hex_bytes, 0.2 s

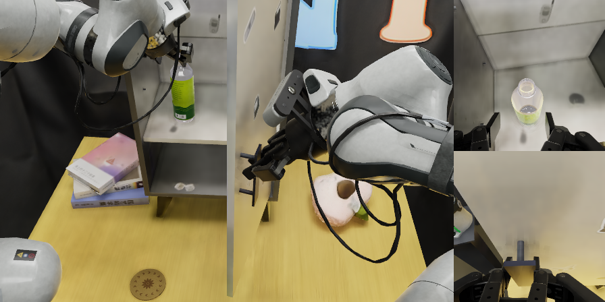R 48 552 595, -63 74 24, 36 0 93, 31. L -133 544 965, 14 77 63, 97 1 -23, 60. Camera 1080, 0 65 76, 100 0 0

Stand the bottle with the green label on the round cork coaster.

800800800800800800FFD8508018A2800800800558
